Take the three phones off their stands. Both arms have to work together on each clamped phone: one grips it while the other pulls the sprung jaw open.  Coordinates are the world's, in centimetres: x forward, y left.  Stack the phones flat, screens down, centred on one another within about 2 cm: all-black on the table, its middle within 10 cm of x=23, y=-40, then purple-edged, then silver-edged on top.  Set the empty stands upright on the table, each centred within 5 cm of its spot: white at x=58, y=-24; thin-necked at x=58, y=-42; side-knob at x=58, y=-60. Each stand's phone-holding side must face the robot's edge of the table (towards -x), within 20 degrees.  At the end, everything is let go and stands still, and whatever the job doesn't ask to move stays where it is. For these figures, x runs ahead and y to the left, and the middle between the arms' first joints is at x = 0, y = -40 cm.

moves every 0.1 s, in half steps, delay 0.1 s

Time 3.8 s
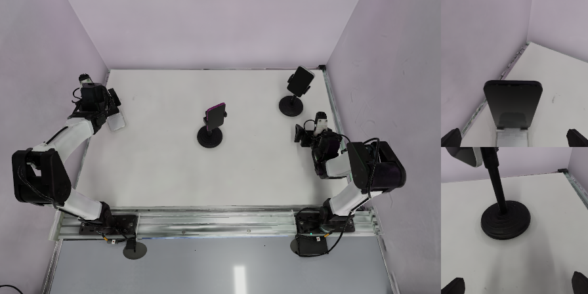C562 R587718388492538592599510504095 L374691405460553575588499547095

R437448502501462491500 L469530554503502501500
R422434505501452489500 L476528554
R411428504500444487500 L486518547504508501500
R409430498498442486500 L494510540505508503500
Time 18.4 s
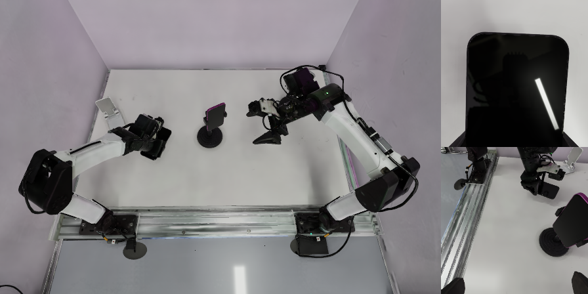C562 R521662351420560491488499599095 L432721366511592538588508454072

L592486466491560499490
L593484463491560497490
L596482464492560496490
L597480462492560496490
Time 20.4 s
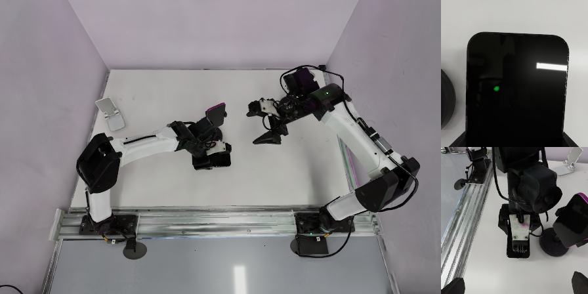C562 R521662351420560491488499599095 L485721351531595503510500400072

L529498486497514490490
L532496488497512490490
L530492488498510488490
L530492488498508488490
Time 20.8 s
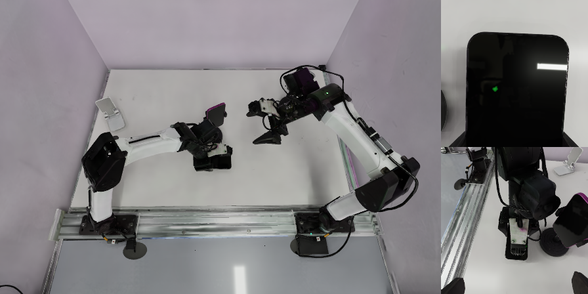C562 R521662351420560491488499599095 L486724351531595501507499400072

L528490489498508488490
L523496488497508490490
L520496485497508490490
L518494484495506491490
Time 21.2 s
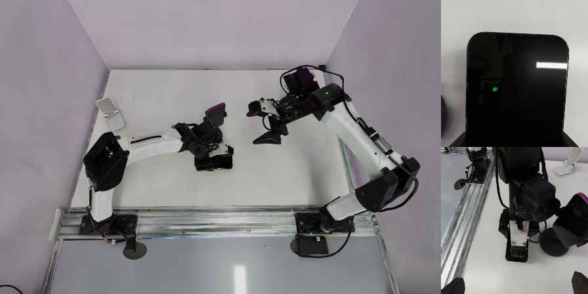C562 R521662351420560491488499599095 L487725351532595502506500400072

L518490484495506491490
L515490482496506493490
L515490482496506493490
L515490482496506493490
L515490482496506493490
L515490482496506493490
L515490482496506493490
L513490483496506493490
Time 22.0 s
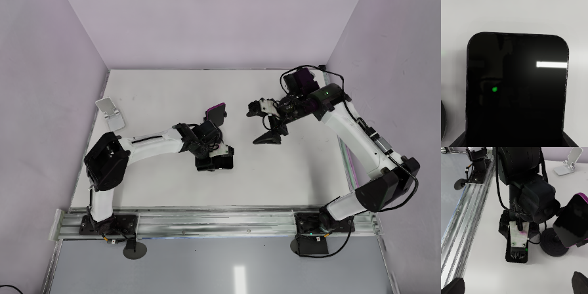C562 R521662351420560491488499599095 L488725351533594501505499400072

L509492489496504495490
L504492494
L502494499
L500494500
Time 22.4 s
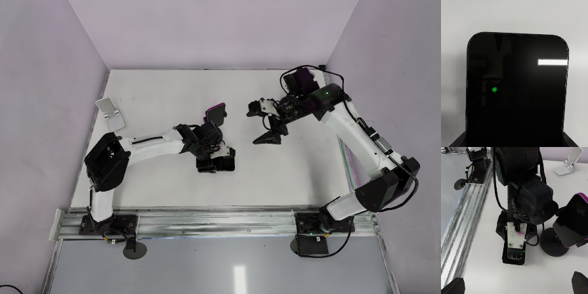C562 R521662351420560491488499599095 L490725349535594499504497400072

L500494500
L500494500
L500494500
L500494500
L500494500
L501494502
L501494502
L501494502
L499494503
L499494503
L499494503
L499502503
L496510501502496499490
L494526502
L492540502503492501490
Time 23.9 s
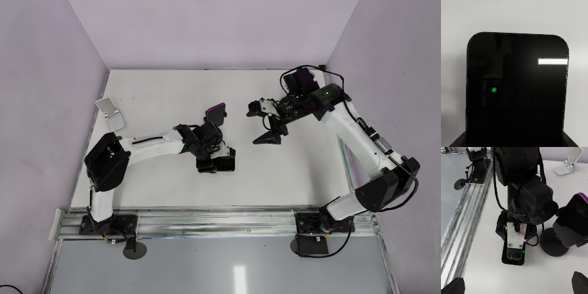C562 R521662351420560491488499599095 L489727349535594498503497400072

L495540504503492501490
L499538509503492501490
L501536508503494501490
L499538509503494501490
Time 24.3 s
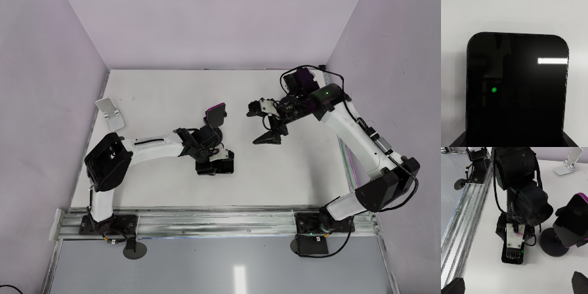C562 R521662351420560491488499599095 L489729349536593499503498400072

L496536506501494504490
L496530506501494504490
L496522506501494504490
L496520506501494504490
